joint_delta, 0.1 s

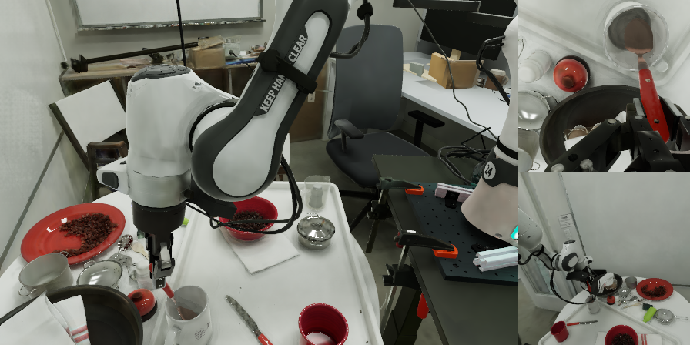R joints 11 41 7 -107 -2 157 -12, 643 211 198, 14 11 -98, -51 86 2, 18. Camera 434 572 638, 9 -85 -52, -99 -10 0

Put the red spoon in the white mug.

R515536485533491505509482
